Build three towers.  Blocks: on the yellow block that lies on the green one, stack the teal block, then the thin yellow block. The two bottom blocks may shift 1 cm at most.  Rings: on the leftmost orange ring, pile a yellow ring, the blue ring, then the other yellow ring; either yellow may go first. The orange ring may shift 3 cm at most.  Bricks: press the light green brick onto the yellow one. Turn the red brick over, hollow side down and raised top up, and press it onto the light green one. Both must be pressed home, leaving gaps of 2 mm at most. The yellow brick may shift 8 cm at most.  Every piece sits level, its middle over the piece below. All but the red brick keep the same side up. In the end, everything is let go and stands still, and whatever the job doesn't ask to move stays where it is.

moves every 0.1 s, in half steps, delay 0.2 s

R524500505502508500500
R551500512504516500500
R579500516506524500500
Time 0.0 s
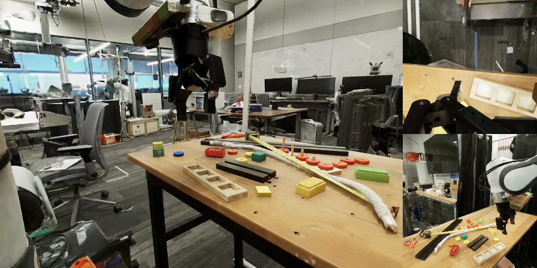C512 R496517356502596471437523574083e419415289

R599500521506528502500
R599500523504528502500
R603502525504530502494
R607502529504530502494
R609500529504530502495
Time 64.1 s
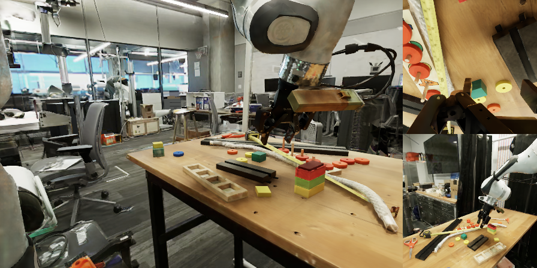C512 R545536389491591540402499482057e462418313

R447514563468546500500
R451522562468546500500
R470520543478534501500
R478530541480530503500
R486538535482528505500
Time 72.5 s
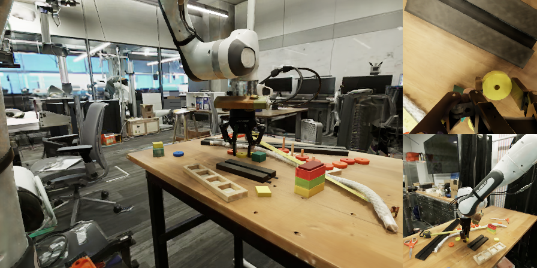C512 R529549413500600499407500538036e466426331

R480446589502522500490
R481500597502520502490
R486542593500516502490
R497552572498512502490
R505560560498510502490
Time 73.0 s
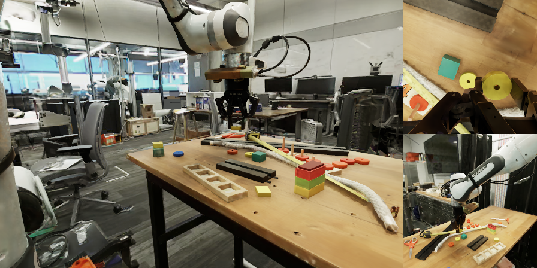C512 R526533424501600500413500550036e462424330

R508556550500508500490
R508550544500506500490
R508544540502506498490
R508538538
R508534536
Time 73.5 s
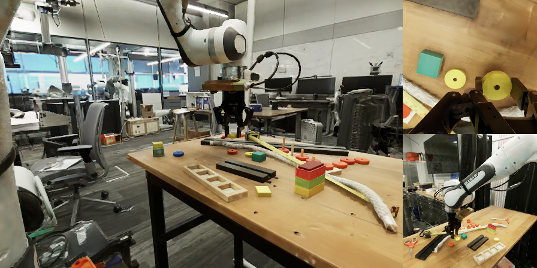C512 R525541431498600499417499555036e466429337

R510532536504502496490
R510530534504504496490
R510530534504504496490
R510530534
R509526530
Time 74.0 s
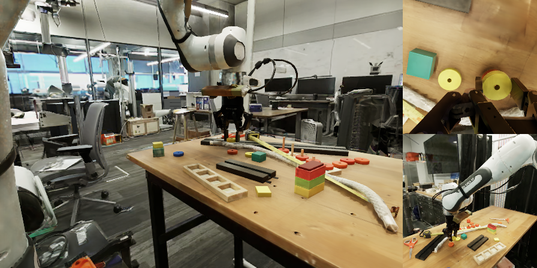C512 R524545433498600498418499557036e468431340

R509522526
R511518523
R511516522
R511514522
R511514520
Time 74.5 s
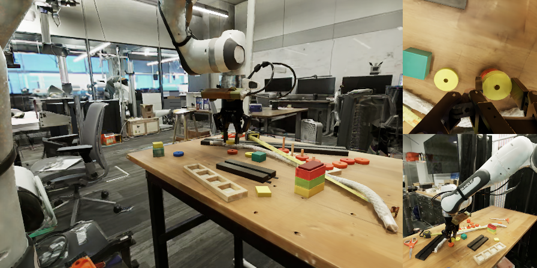C512 R524546435498600498419499558036e468433341

R509514516
R506512510
R504506506
hold
R502496500
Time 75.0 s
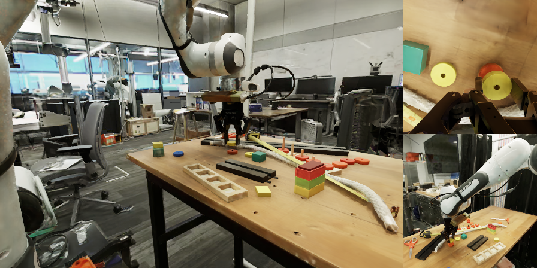C512 R525548437500600500418500558036e469434343

R500496498
R500496496
R498498496
R498498496
R498498496
R498498496
R498498496
R498498496
R498498496
R498498496
R498498496
R498498496
R498498496
R498498496
R498504496
R498510496
R498516496
R498522496
R500524498
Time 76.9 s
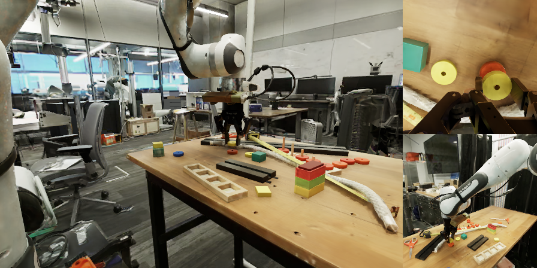C512 R526549437500600500419500558036e469434343

R502522502
R504518506
R504516508
R506516508
R506518508
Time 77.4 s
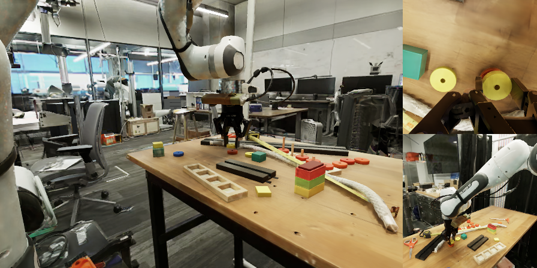C512 R525550436499600499418500558036e469434343

R506516508
R504514506
R504510504
R504508504
R504508504
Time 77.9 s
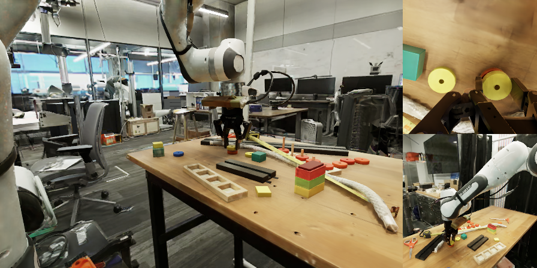C512 R525552437499600499418500558036e469435344

R504506504
R504506504
R504504504
R504504504
R502504504
R502502502
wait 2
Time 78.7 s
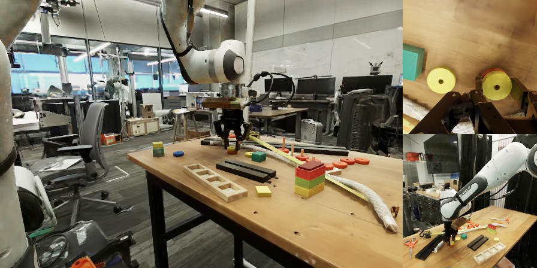C512 R525553437500600500418500558036e469435344

hold
hold
R502500502500500500517
R502500502500500500517
R502500502500500500517
R500500502500500500510
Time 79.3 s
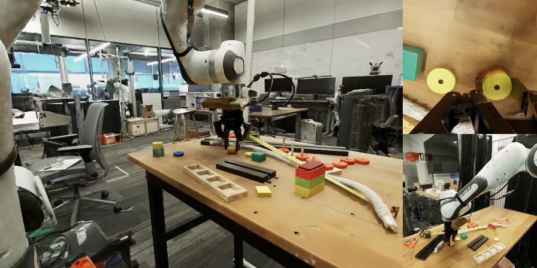C512 R525553437500600500418500558039e470436344

hold
hold
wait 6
R498472500500494502500
R498444500500488500500
R484416497498472502500
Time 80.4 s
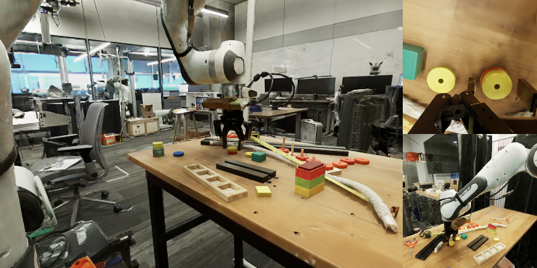C512 R526553437500600500419500558052e469435344

R465394490498456502500
R435394483496446502500
R413404476496442502500
R397434471496444502500
R386460463496444502500
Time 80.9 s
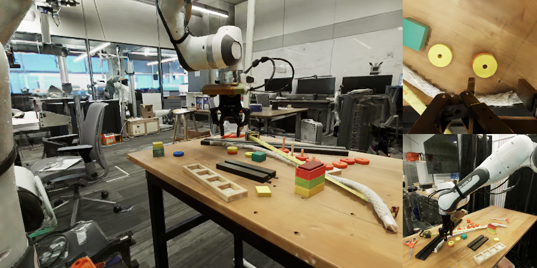C512 R523541441501600501409500542052e467432341

R406480460496456502500
R408490458496456502500
R406494460496454500500
R420496466498460500500
R414502468498458500500
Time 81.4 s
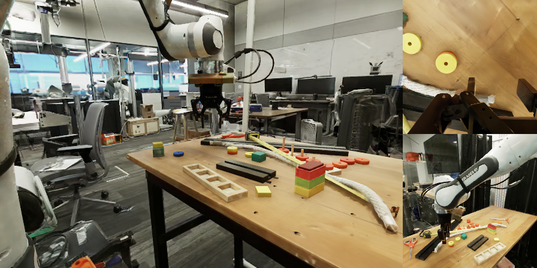C512 R506535440500600500401500514052e461426336

R410510470500456498500
R425510474500462498500
R425522474502460498500
R431528473502460498500
R437530473502460498500
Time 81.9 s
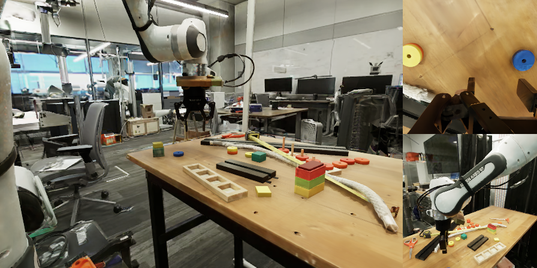C512 R492537439499600499400499491052e457424334

R453522474500470498500
R463520476500474498500
R471518477502476498500
R473518479502478498500
R475518479502480498500
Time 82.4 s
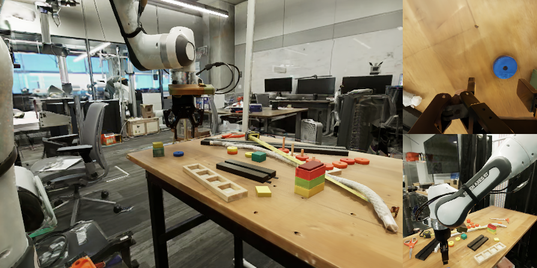C512 R483543438499600499404499473052e456424335

R477516481500482498500
R479516483500482500500
R479516485500484500500
R479518487502484500500
R479518489502486500500
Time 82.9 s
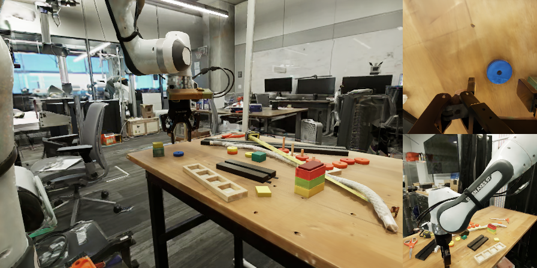C512 R480546436500600499406499465052e455424335

R483514489500488500500
R487510489500490500500
R490506490500492500500
R492504490500494500500
R492502490500494500500
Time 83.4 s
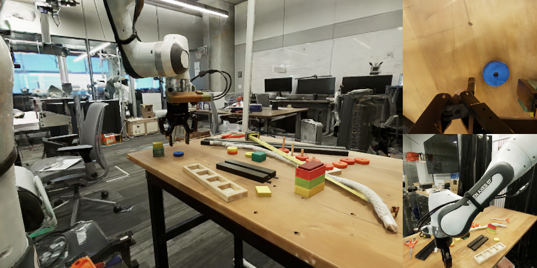C512 R479548436499600499408499461052e455424335

R492502490500494500500
R492502490
R494500492
R496498494
R498494496
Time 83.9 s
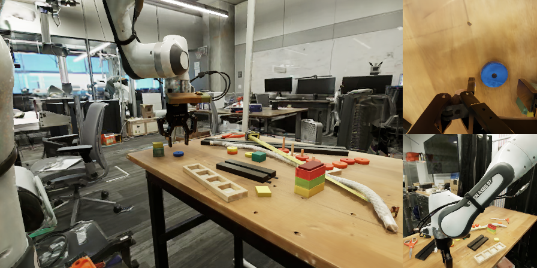C512 R478549436499600499409499459052e455424335

R500494496
R500494496
R500494496
R500496496
hold
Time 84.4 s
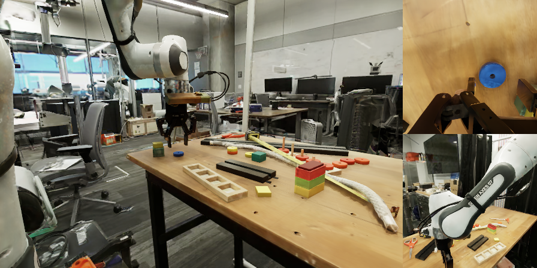C512 R478549435500600499409499458052e455424335

hold
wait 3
R502518502
R502534504
R502542504
R500546506
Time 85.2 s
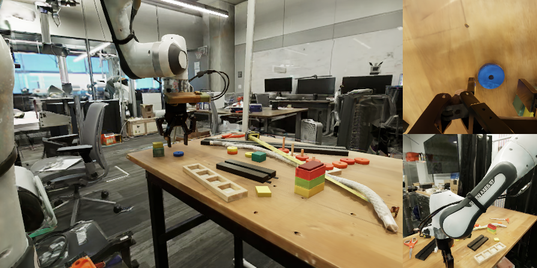C512 R478549434500600499409500458052e455423334

R502538508
R502530510
R503520512
R503516512
R505514512
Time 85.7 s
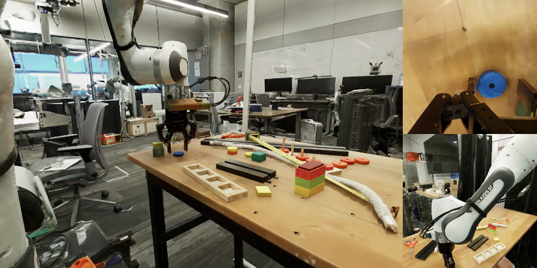C512 R478553434499600499409499459052e456424336

R504512510
R504514510
R504514510
R504514510
R504510510
R502504510500502498460
R502500508500502498460
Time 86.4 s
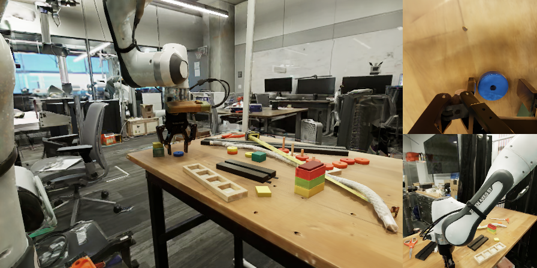C512 R478555434499600499409499458052e456425337

R500498506500502498460
R500498502500500500461
R500498498500500500465
R500500496500500500465
R500500496500500500465
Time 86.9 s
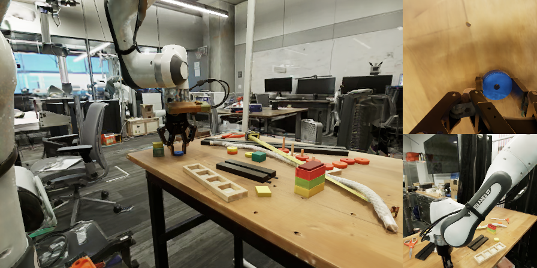C512 R478556436500600500409500459036e457426338

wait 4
R500472498
R502444498
R520406497
R538374494
R560384491
R574408489
R580438490498498506490
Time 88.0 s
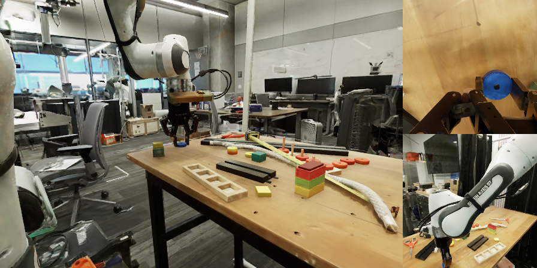C512 R482546437502600500409502459036e455424335

R558466491496498508490
R558482495496498510490
R562492501498496510490
R576498506498496510490
R562500507498496510490
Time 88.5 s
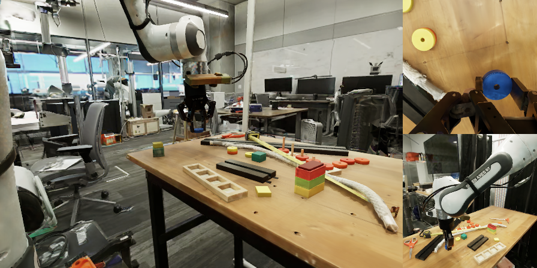C512 R497535435504600500408504460036e457423332

R566504509498496510490
R571506511498496510490
R575506510498496510490
R565506511498496508490
R551516510498496508490
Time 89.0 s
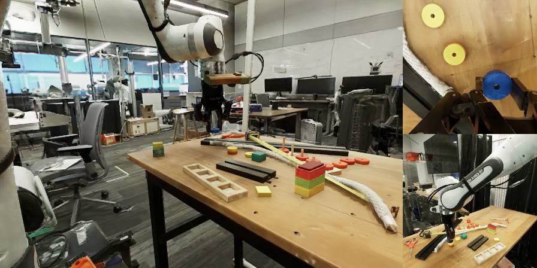C512 R511536435504600500408503460036e462426334

R537524510498496508490
R526528509498496508490
R524528507498496506490
R522522507500496506490
R520516507500496504490
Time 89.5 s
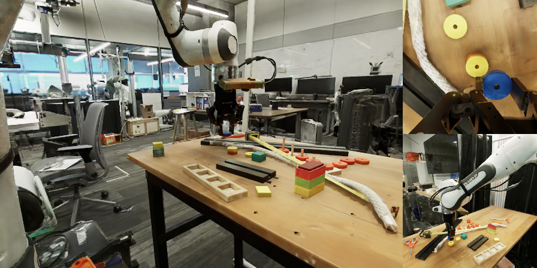C512 R520540436502600500408502460036e467430337

R518512507502496504490
R518512509
R518512509502494502490
R520512509
R516508509
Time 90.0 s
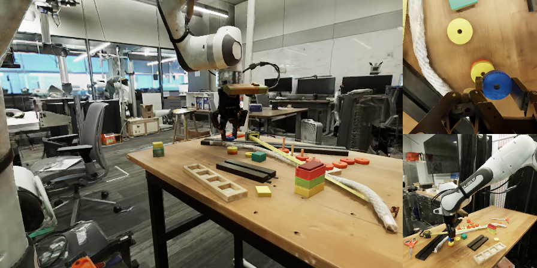C512 R523544436501600499408500461036e469432339

R514504509
R512500509
R510498510
R510498508
R508498508
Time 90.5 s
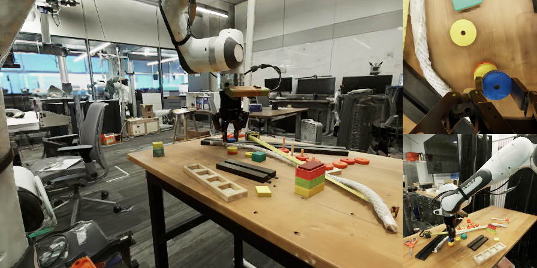C512 R524545436501600499408500460036e470433340

R508500506
R504500506
R500500504
R496500504
R494500502
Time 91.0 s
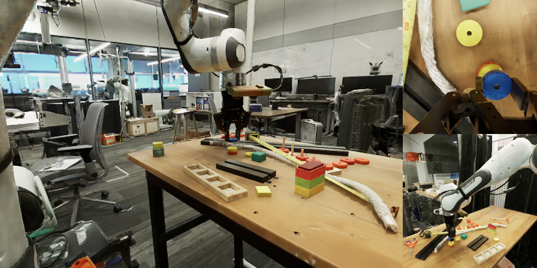C512 R525545436501600499409500458036e471433340

R496500502
hold
hold
hold
hold
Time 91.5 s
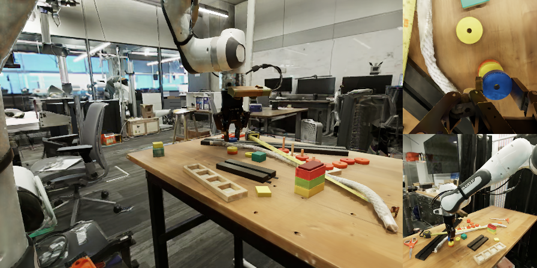C512 R525545437500600500409500458036e472434340

hold
R498506500
R498512500
R500518500
R500520500
R500522500
R500516498
R500512498
R502506498
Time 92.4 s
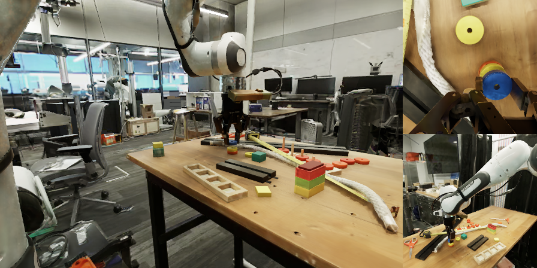C512 R525548437500600500409500458036e472435341

R502504496
R502502496
R502502496
R502504496
R502504496
R500506496
R500506496
R500506496
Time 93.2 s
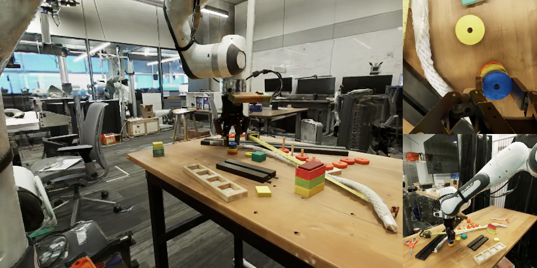C512 R525549437500600500409500458036e473435341

R500506496
R500504496
R500502496
R500500496
R500500496
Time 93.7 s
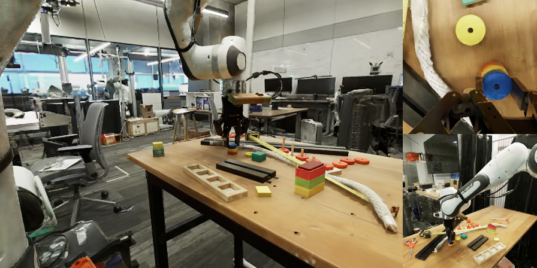C512 R525550437500600500409500458036e473436341

R500500496
R500500496
R500500496
R500500496
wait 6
R498498498
R498498498
R498498498
R498498498
hold
hold
hold
hold
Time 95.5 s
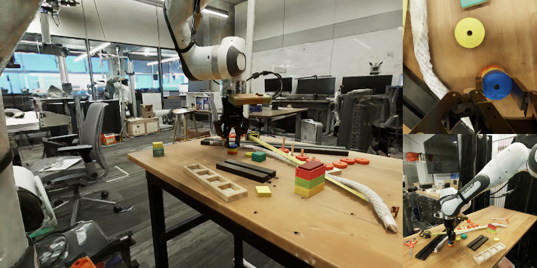C512 R525551437500600500409500458036e473435341

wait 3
R500500500500502502519
R500500500500502502519
R500500502500500502519
R498500502500500502512
hold
hold
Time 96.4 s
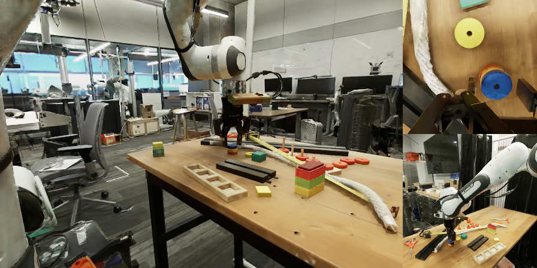C512 R525550437500600500409500459053e473435341

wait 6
R498476496
R496454490500496502500
R516448467500492502500
R532452450500486502500
R541464442498486502500
R542490448498486502500
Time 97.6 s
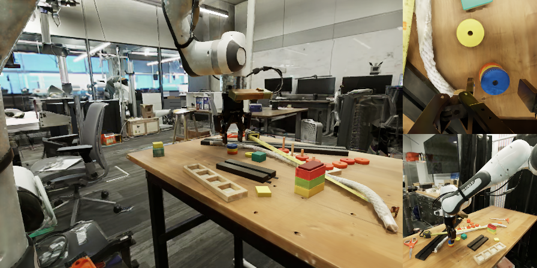C512 R526546436501600500410500457054e472434340

R532510460498488502500
R523520473500488502500
R519524483500490502500
R520524489500490502500
R520524493500492502500
